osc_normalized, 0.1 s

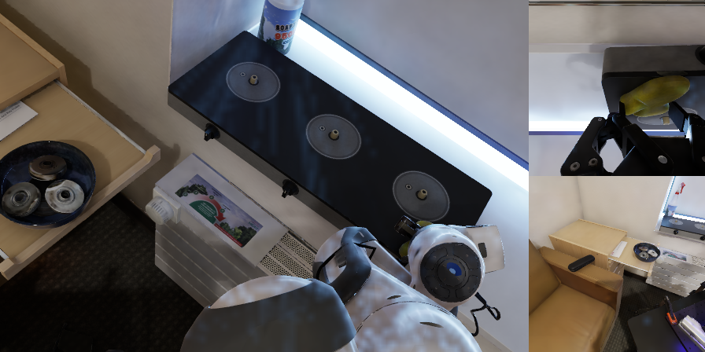R 367 -699 114, 48 -43 -76, 69 73 2, 65. Camera -3 -211 885, 54 -21 -82, -10 -98 18

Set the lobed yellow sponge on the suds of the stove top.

[-0.011, -0.014, 0.001, 0.000, 0.000, 0.000, 0.44]
